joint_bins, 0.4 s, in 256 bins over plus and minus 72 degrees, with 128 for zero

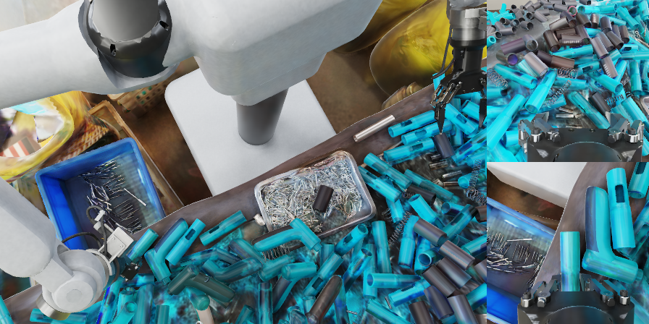R joints -150 12 83 110 -16 12 -56, 215 -453 18, -4 8 -100, 92 40 0, 27. L joints 119 -72 -69 -136 -27 29 31, 298 315 154, 79 -25 -56, -28 -96 3, 88. Camera 274 -195 973, -15 7 -99, 45 89 0

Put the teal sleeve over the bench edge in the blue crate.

131 138 139 135 131 133 113 0 128 128 128 128 128 128 128 255
